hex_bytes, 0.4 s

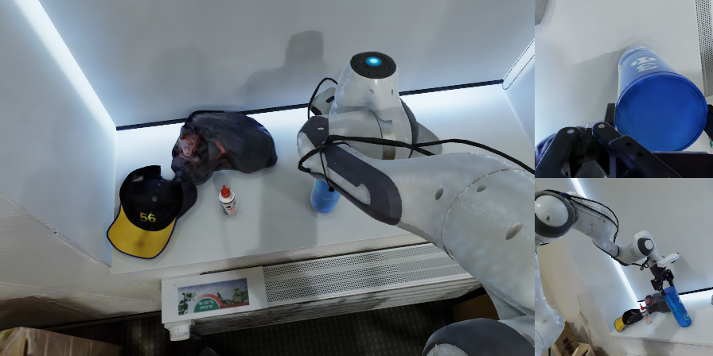R 149 782 418, -1 100 0, -11 0 -99, 79. Camera 985, -1 89 45, 100 1 0

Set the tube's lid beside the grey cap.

7FD81E8A383A8017F98E7
